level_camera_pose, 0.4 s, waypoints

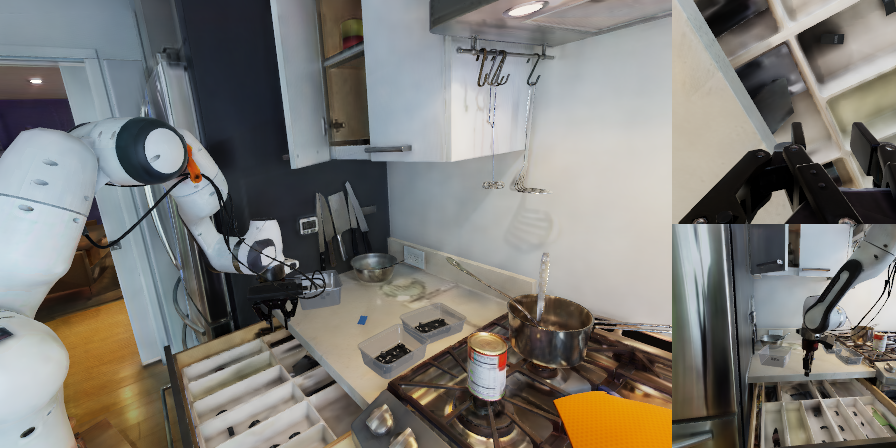R -225 541 903, 0 100 3, -100 0 -9, 40. Camera 580, -2 25 97, 100 9 0
R444635476500600503400500491040

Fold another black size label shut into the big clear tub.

R436662462499600500402499482040
